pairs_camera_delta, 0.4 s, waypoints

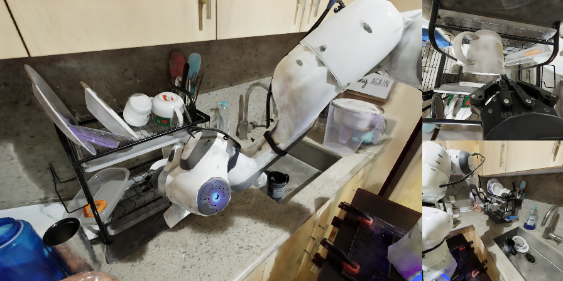R -187 104 647, -56 1 83, -74 44 -51, 4. Camera 790, -2 -86 -52

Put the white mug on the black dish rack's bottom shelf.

position x=-49 y=-13 z=+40 rotation rx=+0.0 ry=+0.6 rz=+0.3 grip=-4
